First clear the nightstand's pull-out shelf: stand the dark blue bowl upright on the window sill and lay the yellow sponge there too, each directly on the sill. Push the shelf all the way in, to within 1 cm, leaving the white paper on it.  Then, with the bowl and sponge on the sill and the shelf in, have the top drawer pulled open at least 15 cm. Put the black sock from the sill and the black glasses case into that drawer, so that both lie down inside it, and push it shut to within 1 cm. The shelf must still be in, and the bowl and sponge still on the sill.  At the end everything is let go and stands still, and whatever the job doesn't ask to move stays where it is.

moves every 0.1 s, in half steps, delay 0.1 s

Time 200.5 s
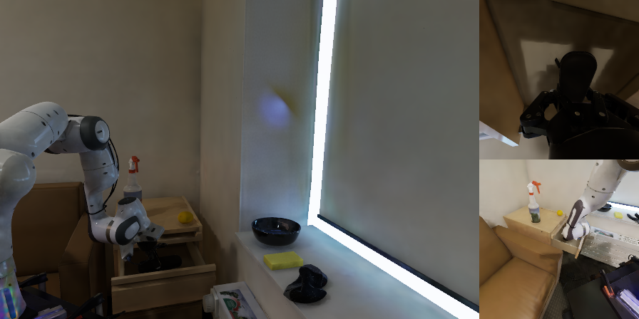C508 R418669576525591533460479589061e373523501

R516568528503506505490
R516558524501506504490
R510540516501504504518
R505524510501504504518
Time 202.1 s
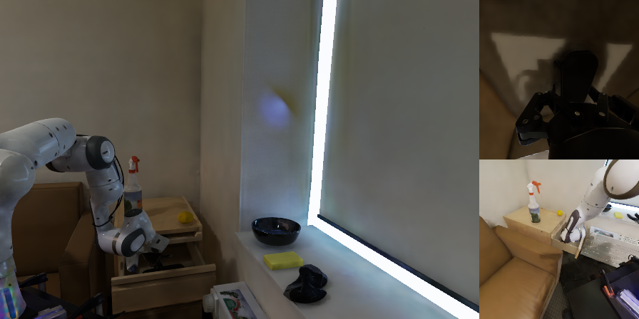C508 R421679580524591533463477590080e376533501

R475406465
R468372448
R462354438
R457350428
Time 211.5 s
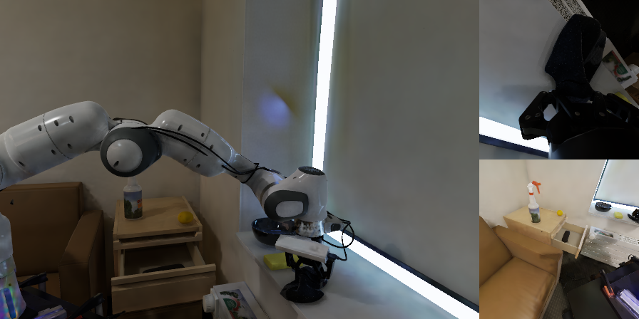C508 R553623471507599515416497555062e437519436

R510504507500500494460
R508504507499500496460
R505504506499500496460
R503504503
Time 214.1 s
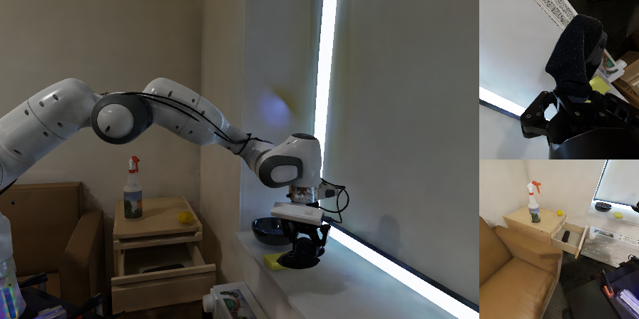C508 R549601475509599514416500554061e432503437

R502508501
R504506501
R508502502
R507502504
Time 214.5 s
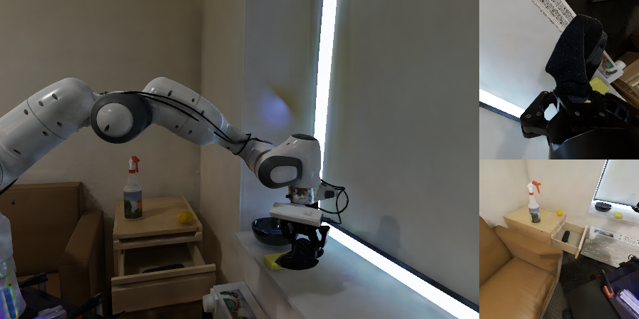C508 R549602474508599514416499555061e432503437

R507502504
R507502504
R507502504
R507502504
R507502504
R507502504
R507502504
R507502504
R506502502
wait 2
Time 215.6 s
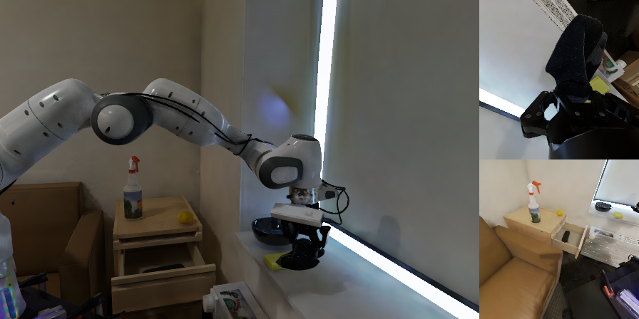C508 R550602475508599515416499555061e432503437

hold
hold
hold
R477504520499504498490
R455508538497508497490
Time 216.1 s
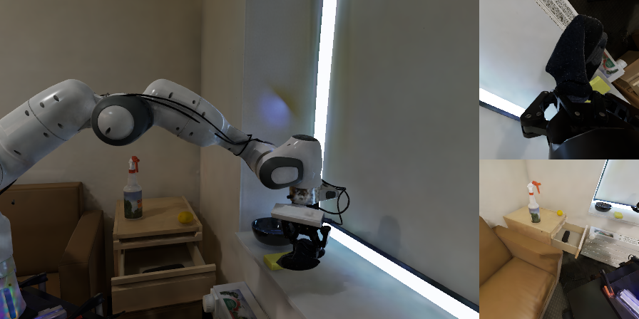C508 R550602475509599515416499554061e432503437

R451508537496508499490
R430506545492512500490
R418500544490514499490
R407498543488518498490
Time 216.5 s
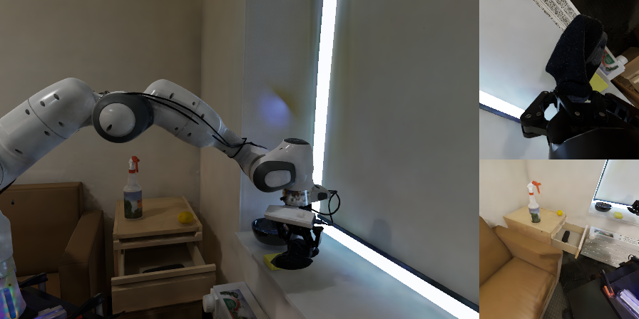C508 R545606484511598515418500557061e430501441

R420496523487514500490
R416496520485516500490
R415496518486516498490
R411500523484518497490
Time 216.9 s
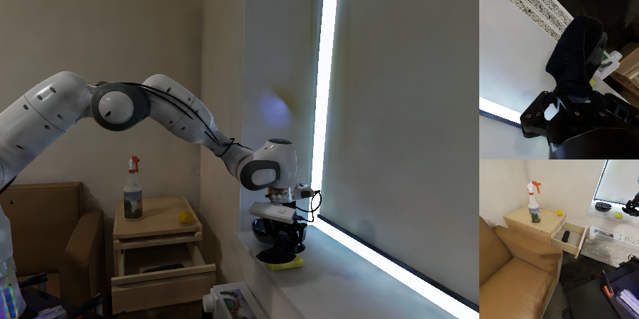C508 R536607493511599513421501561060e426496445

R423498514486514498490
R421496518486514498490
R419496519487514496490
R413498524485516495490
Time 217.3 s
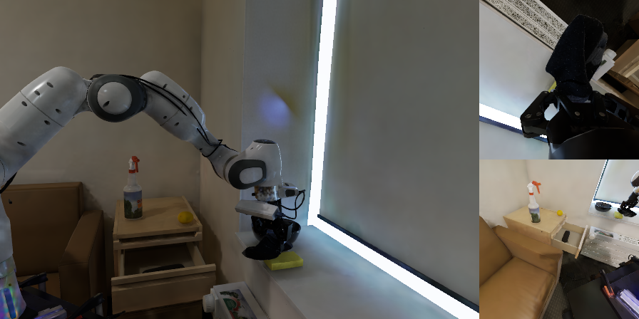C508 R527609500512599509424503565060e422492450

R427496513487514496490
R426498517487514496490
R423498518487516494490
R418500523487516494490
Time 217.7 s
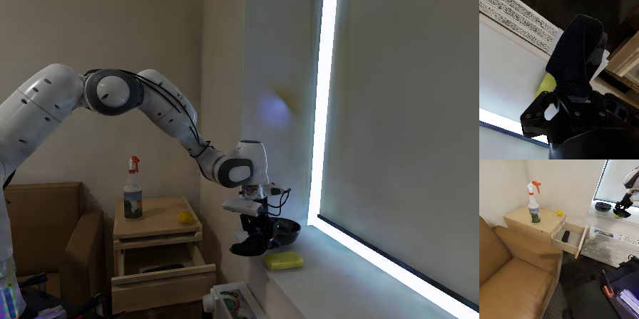C508 R518611508513599506428506569060e418489455

R431498514487514494490
R428498518487514494490
R428498518487516494490
R421500524487516494490
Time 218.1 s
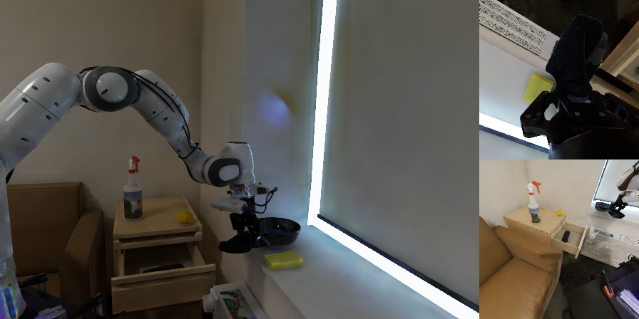C508 R509613515514599501432509573060e413488460

R437496514489514495490
R434498517489514495490
R434500517489514495490
R426502523489516495490
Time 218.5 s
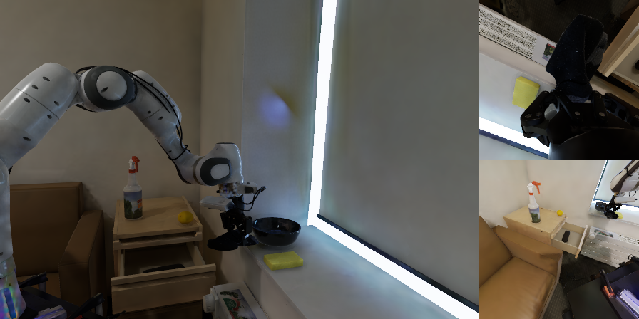C508 R501615522515599498435511575060e409487465

R440500513489514495490
R436500516489514495490
R436504518487514494490
R430508523487516494490
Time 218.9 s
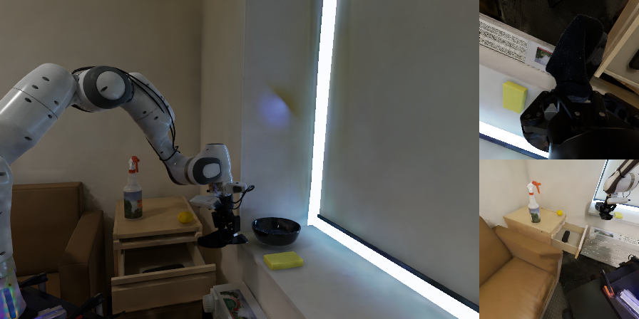C508 R491617530516599496440513579060e405487470

R442506511487514494490
R441510513487514496490
R441512513485516495490
R435514520485518495490
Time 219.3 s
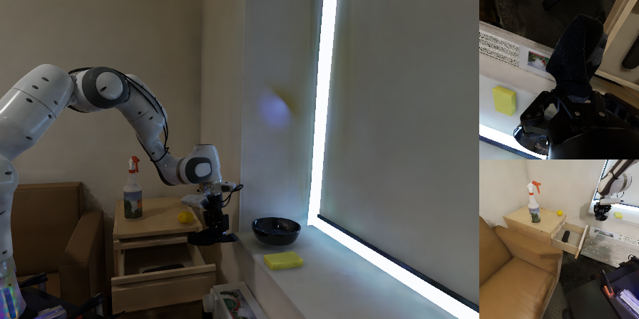C508 R481619537516598493444515581060e400488474

R450510512485514495490
R450512518485514493490
R451512523485514493490
R447516530483516493490
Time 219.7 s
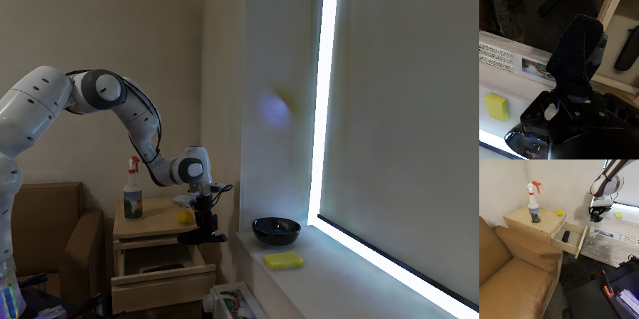C508 R472622543516598490448517584060e396489478

R460512521485514493490
R459514525485514493490
R456514526486516491490
R451516531484518491490
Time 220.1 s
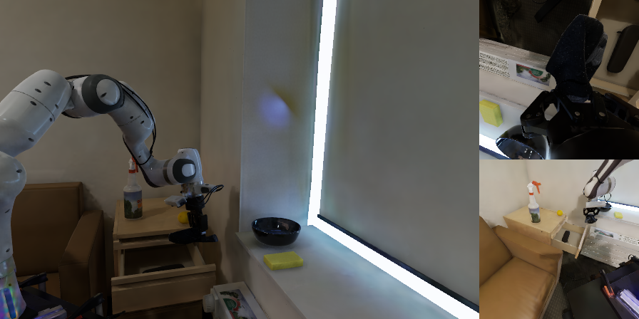C508 R463625550516598486453520586060e392493483

R464510522486514491490
R461512526486514491490
R460514529484516491490
R452516533484518491490
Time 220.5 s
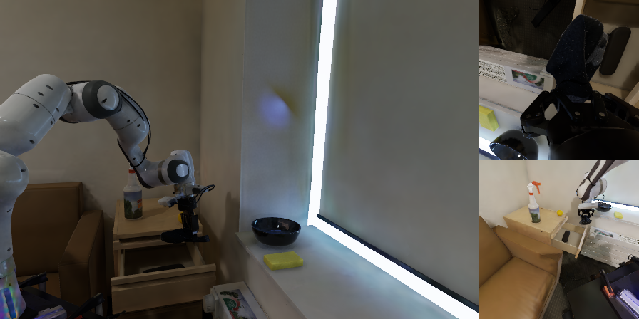C508 R454628557516597483457522588060e389497487

R465510525486514491490
R461512530486514491490
R459514531486516491490
R470510524488514492490
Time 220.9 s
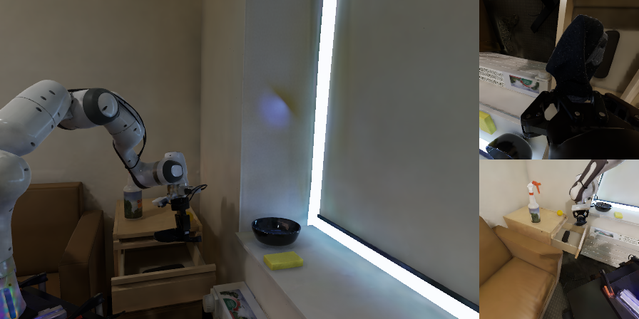C508 R446631563516596478462526589060e385502491

R465514527488514492490
R462520528489516495490
R461532526489516495490
R461542526489516495490
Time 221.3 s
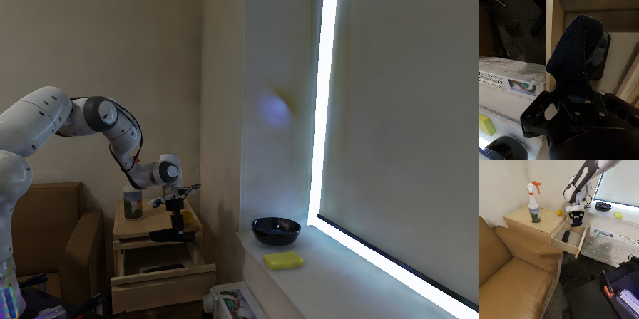C508 R439634569516595475466529589060e383508494

R469558513489514495490
R480568504491514495490
R495574490491512495490
R506574481493510496490
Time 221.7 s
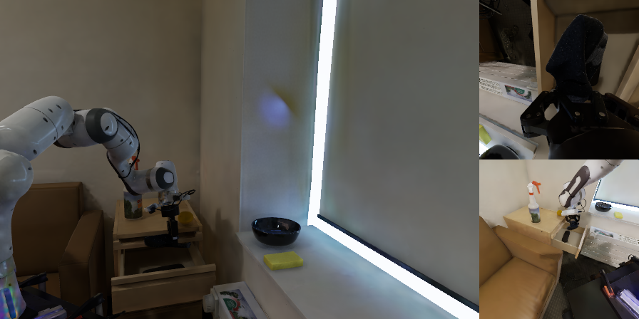C508 R435644571516595472469532590060e382517497

R515578473495508496490
R521580471497508497490
R524566476499508496490
R526570477499506496490
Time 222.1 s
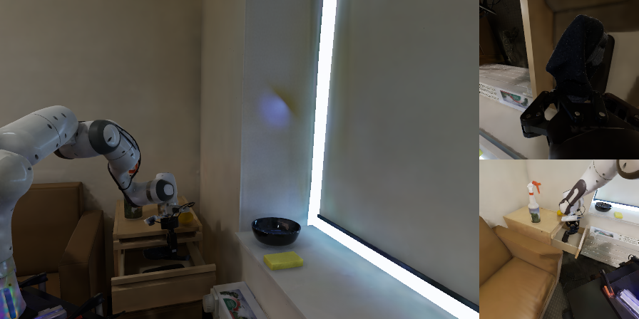C508 R435656567516594470470534589060e383525498

R524574476499506496490
R521566479499506496490
R521566479499506496490
R522564482501506496490
